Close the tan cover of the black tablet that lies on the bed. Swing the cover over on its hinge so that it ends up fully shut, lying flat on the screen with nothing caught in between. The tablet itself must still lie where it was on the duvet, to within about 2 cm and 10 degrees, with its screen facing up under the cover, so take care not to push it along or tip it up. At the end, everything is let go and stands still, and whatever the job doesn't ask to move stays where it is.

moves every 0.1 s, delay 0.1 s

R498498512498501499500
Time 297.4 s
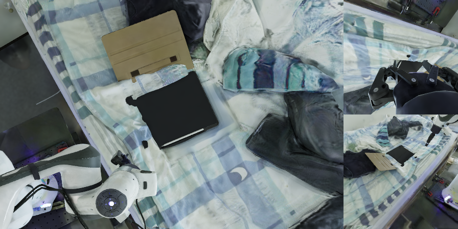C579 R471802265507595529430484570087e352711224

R496495524497502498500
R494493538495504497500
R492492545494505495500
R491491548494505495500
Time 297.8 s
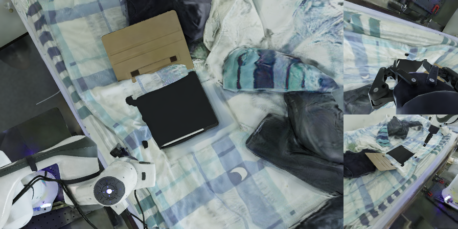C579 R470801271508596526431487571087e351711226

R493493534495504495500
R493493532495504495495
R493492533495505495495
R492492539494505495500
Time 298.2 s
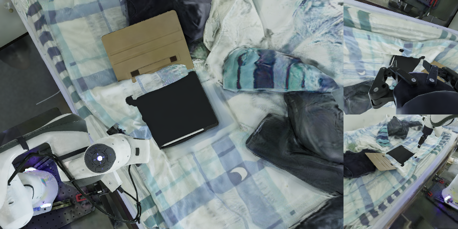C579 R468800283511597521432492573086e351710228

R494493530495504495500
R495493532495504495500
R497493534495505495500
R496493541494505495500
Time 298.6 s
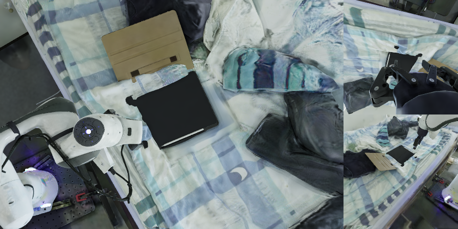C579 R465798295516598515435499576082e350710231

R499494533495504496500
R500493536495504496500
R501493538494505496500
R500492544493505495500
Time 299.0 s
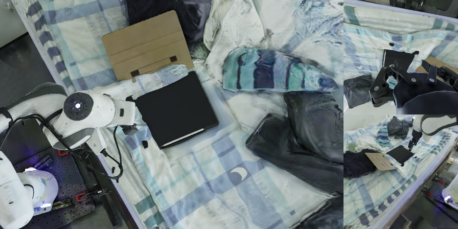C579 R462797305520597510438505578082e351709234

R501494536495504496500
R501495537495504497494
R501494538494505497494
R500494544493505496495
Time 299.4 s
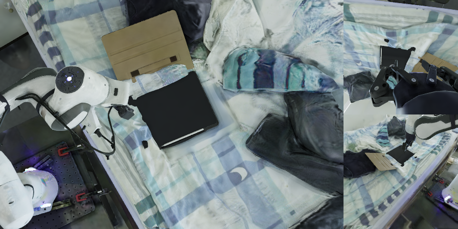C579 R461796317525597505441511580079e354708239

R500494535494504498500
R500495536494505498500
R501495537493506497500
R500495542492506497500
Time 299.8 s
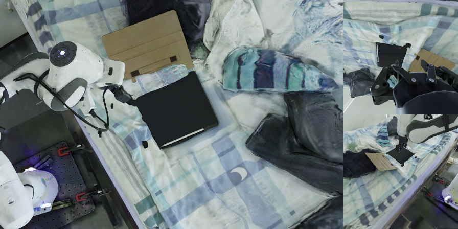C579 R459795327528596500443516581076e357707244

R501496534494505498500
R501496536494505498500
R503496537493506497500
R501496543492506496500
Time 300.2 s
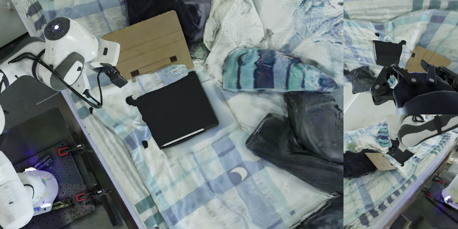C579 R456795339531595493447523582076e364706251

R502497535494505497500
R502499538494505497495
R502499539494506497495
R501499545493506497495
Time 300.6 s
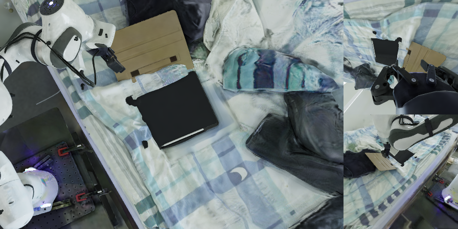C579 R455795350534593487451530582073e372707258

R501499537495505498500
R500501540495505498500
R500503542494506497500
R497503548493506496500
